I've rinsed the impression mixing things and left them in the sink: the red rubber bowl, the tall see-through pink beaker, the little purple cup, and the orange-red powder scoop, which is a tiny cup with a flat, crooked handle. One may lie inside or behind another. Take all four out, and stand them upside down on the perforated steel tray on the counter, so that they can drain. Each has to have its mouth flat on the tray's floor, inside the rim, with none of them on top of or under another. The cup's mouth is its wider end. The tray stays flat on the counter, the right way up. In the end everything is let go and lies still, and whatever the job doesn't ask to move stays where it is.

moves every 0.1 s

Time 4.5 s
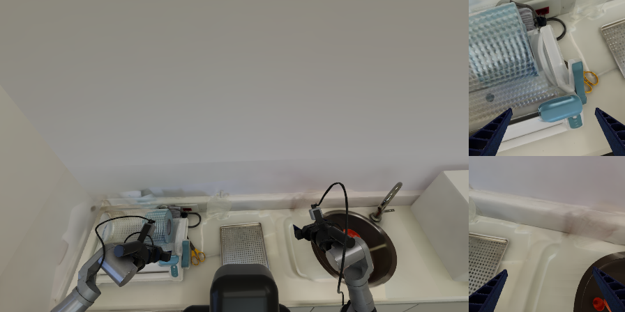C546 R568745385475559577595501530104e599747290 L414745357516582555597498475104e370694265

R505502499499503501500 L501501500501500498500
R510504499497506502500 L501501500501501497500
R514505499497507503500 L502502499501501496500
R515504499497507503500e510492492 L502502499501500495500
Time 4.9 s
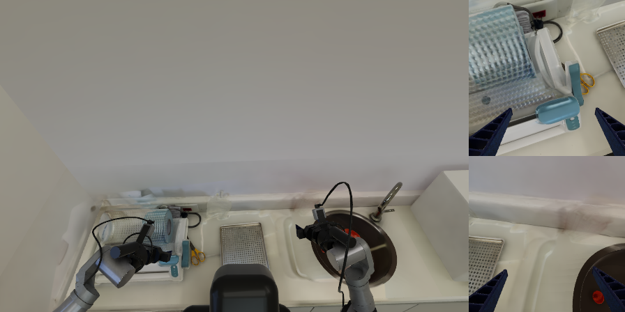C546 R572746385479560577597505523104e599746290 L415745357520580557596494473104e370696263

R515505498497508503500e512490491 L502503499501501495500
R513506498497506502500 L502503500501501495500
R513506499497506502500 L502504499501500495500
R515505499496508502500 L503504499501500495500
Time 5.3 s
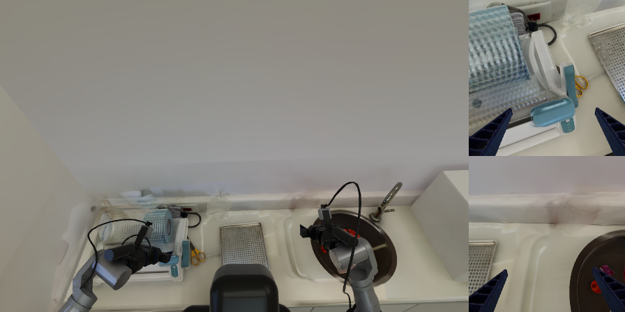C546 R577749384484563576599510513104e602744287 L416746357527577558595488472104e370699260

R515505498496508502500e508491495 L504504499501501495500
R513504499498506502500e509491493 L504504499501501496500
R513507498497506502500 L504504499501500496500
R514507498496507503500 L505504499502501495500
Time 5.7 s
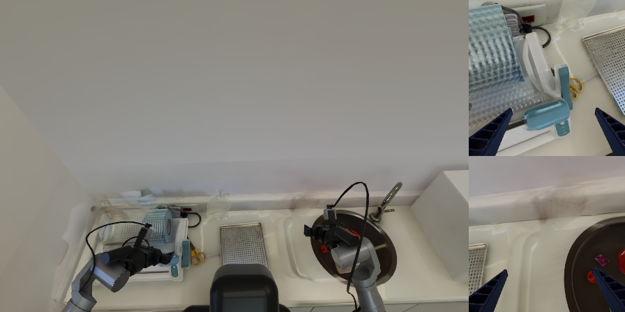C546 R582751383489566574599514502104e604742285 L418748357532574559594483470104e370702258

R515505499497507502500 L506504499502501495500
R514504499497507502500 L506505499501501495500
R514505498497507503500e507491495 L507505499501501495500
R514505499497507503500e508490493 L507504500501500495500
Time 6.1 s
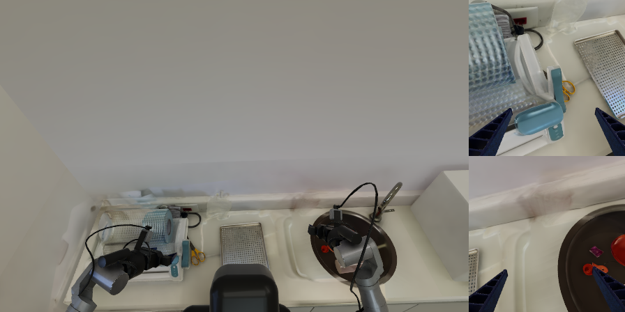C546 R588753382494569573598518492104e605740285 L420749357538570560592477469104e371705256

R515508498497507502500 L508504500501501496500
R513507498497507502500 L509504500501501496500
R513507498497507502500 L509503500501501495500
R514507498497507502500 L510503500502501495500
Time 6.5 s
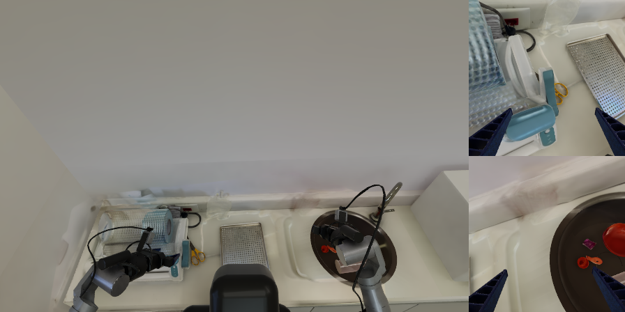C546 R593756382498571570596520481104e606739284 L424751357543567561590472467104e371707255

R514507498497507503500e506492496 L510503501502501495500
R514507498497507503500e507490495 L510504500501501496500
R509505498497504501500 L506502501
R508505498497504501500 L507502501501501497500
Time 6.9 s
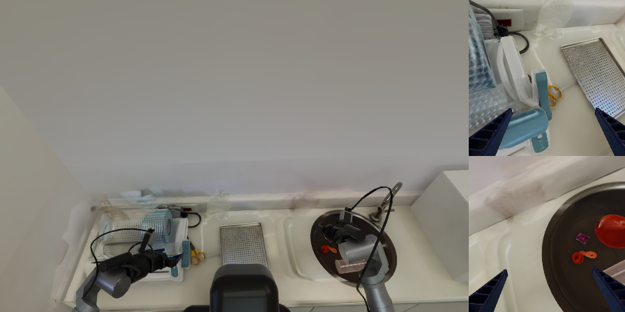C546 R598758381502574567593523473104e608737283 L427752357547563561588468466104e371709254

R510507498497505502500 L510502502502501496500
R513508498497506502500 L511503501501501495500
R513508498497507503500 L512503501501501495500
R508505498498505502500e504494497 L507502502501500497500
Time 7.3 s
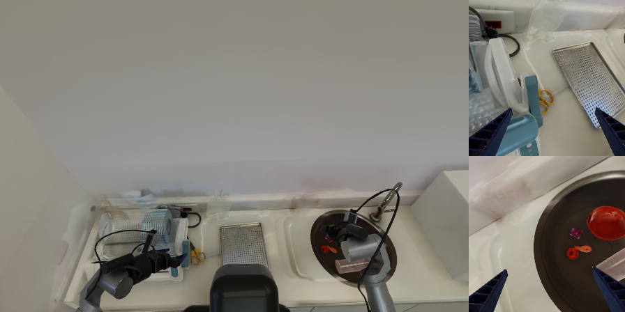C546 R602761380504577564590525464104e608736283 L431753357552559562586463464104e372710254

R508504499498504501500e505492496 L507501502501501498500
R511507498497505502500 L511501502502501496500
R513509497497507503500 L513502502502501496500
R513509497497507502500 L514503502501501496500
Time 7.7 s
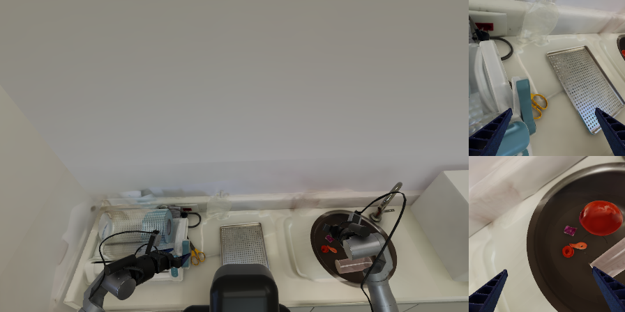C546 R606763379507579561586526456104e609734282 L436754358555555562583459462104e371712255

R509507498498504501500 L510501502501501497500
R508507498498504502494 L510501502501501497494
R510508498498506502494 L512501503501501496494
R512509497497507502500e503494499 L514502503501501496500
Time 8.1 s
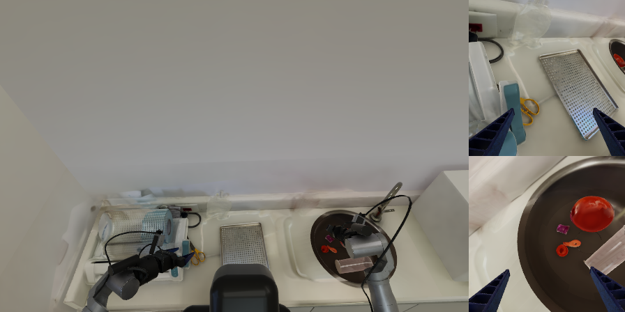C546 R610766378509581558582527449098e609734282 L440754359559551562580455461099e371713257

R511509497497506503500e504493499 L514502503502501496500
R509507498498505502500 L511501502501501497500
R508507498498505501500 L511501502501501497500
R509508498497505501500 L513501504501501497500
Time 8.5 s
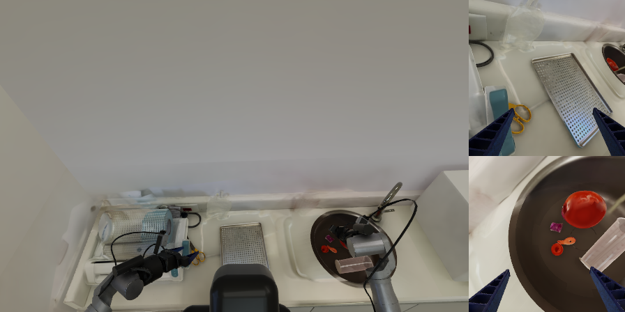C546 R614770377511583554577527442098e610733282 L445755360562547563578452459099e371714259

R510509497497506502500 L514501503501501497500
R511508497497506502500 L514500503502501496500
R510508498498505502500 L514501503501501496500
R509508498498505502500 L513501504501501497495
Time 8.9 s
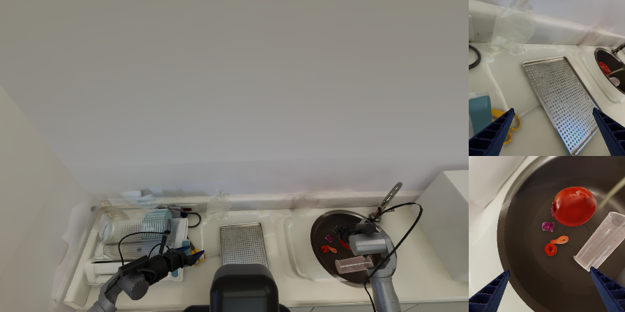C546 R618773376513585550571527435098e610733283 L451755362565543563574449457097e371716263

R508508498498505502500e502496500 L513500504501501497495
R508509498498505502500e502495501 L514500504501501497500
R509509497497506502500 L514500505501501497500
R509510496497506502500 L514500505501501496500
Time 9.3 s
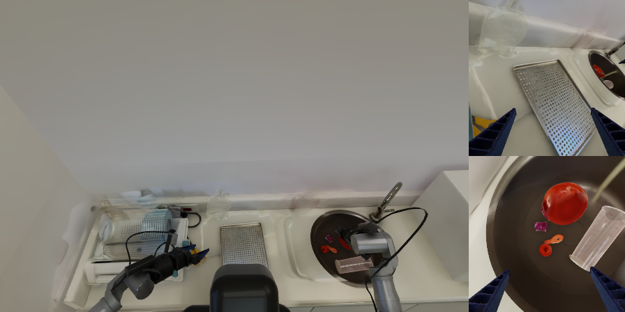C546 R621777375514588546565527429098e610732283 L457755363568539562571446456094e371718267

R507505498499503501500 L509500503
R506506499499503501495 L509500503501500498500
R507508498498505502495 L512499505501501497500
R507509498498505502500 L514498505501501496500
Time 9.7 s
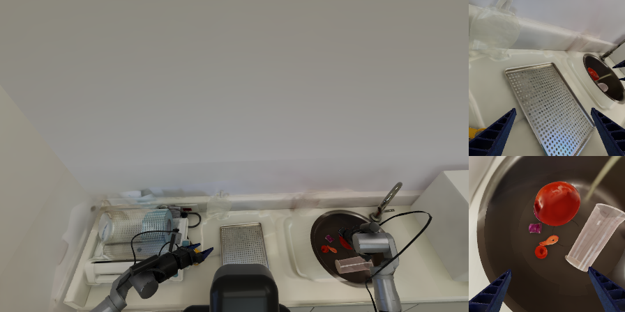C546 R624780374515589544560527425094e610732284 L462755365570535562569443454094e372722270

R507509498498505502500 L513499505501500497500
R507509498497505502500 L514499505501501497500
R506508498498504501500 L513500504501501497500
R506508497498504501500 L512500505501500497500
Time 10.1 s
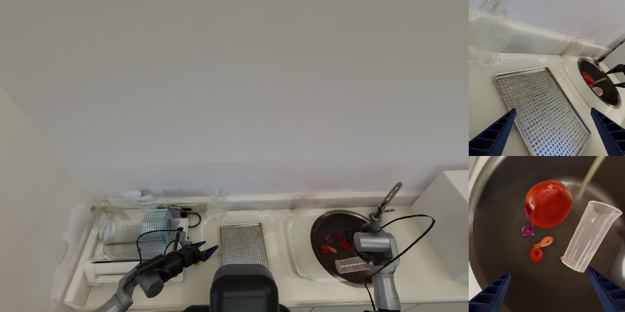C546 R626783373515590540555526421093e610733285 L467755367572531562566441453094e374728273

R506509497498505502500 L513500504501501497500
R506509498498505502500 L514499505501501497500
R505509498498504502500 L513499505501501497500
R505509498498505502500 L513499505
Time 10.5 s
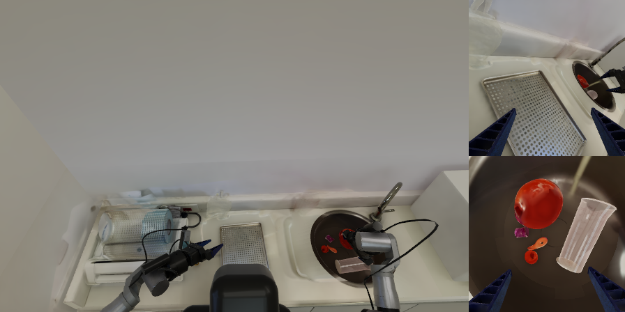C546 R629787372515592536549525416093e609733287 L473755368574527561563439451094e377734276

R506509498498505502500 L513500505501500497500
R504506499499503501500 L510499503
R503506499499503501500 L509500504500500498495
R504508498499504501500 L512499505501501498495
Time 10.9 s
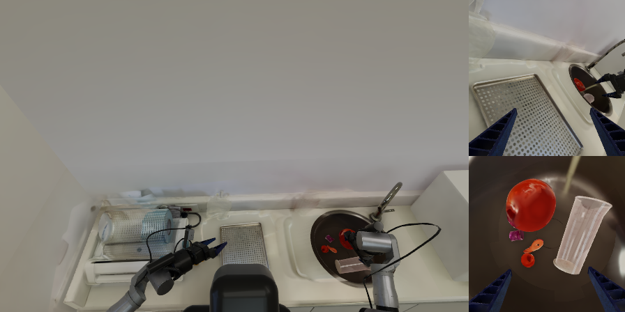C546 R631790371515593534544524413093e609733288 L477754370575524561561438451091e380740278

R505509498498504501500 L514499505501501497500
R504509498498504502500 L513499505
R504509498498504502500 L513499505501501497500
R504510498498504502500 L514498506501501497500
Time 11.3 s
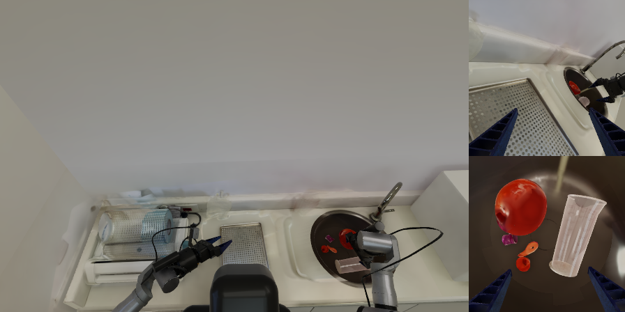C546 R632793370515594530539522410093e608734289 L483754372577520561557436449090e384745281

R504508499499504501500 L512500505500500498500
R503508498499504501500 L512498504501500498500
R503508498498504502500 L512499505501501497500
R503509498498504502500 L513499506500501497500
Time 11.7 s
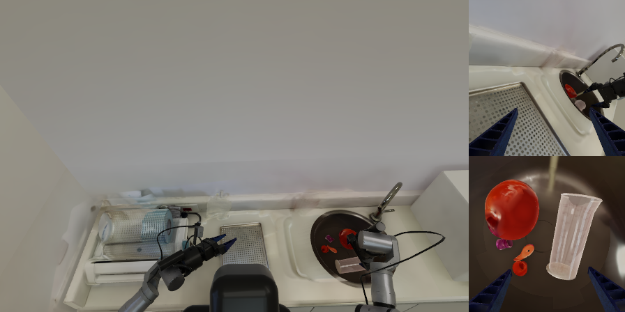C546 R634797369514595527533521408093e607734291 L488753374578517561555434448090e388749284

R503509498499504501500 L513499506500500498500
R503509498498504501500 L514498505501501498500
R504509497498504502500 L514498505501501497500
R503509498498504502500 L513498506501500497500
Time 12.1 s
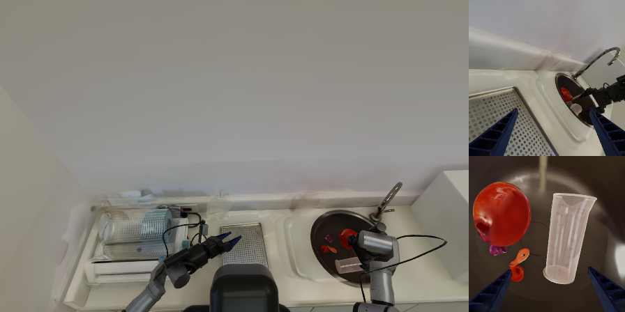C546 R635800368514596524527519406093e607735292 L494752376579513560552433447090e393753287

R502506499499503501500 L509499504
R501506499499503501500 L509499504500501498500
R502508498499503501500 L511499505
R502509498499503501500 L513498506501500498500
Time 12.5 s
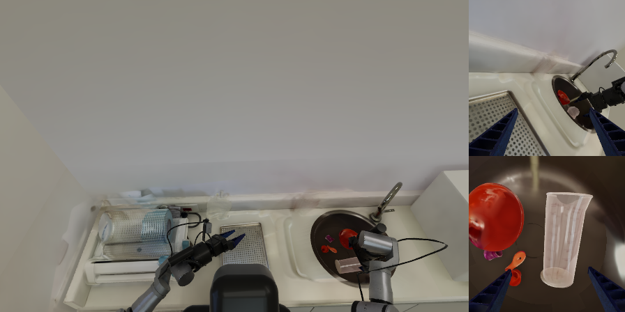C546 R636803367513597522523518404093e606735294 L498751378579511560550432446090e397755290

R502508498499504501500 L513498505501500498500
R501507499499503501500 L511498504501501498500
R501506499499503501500 L510498504
R502506499499503501500 L509499504500500498500
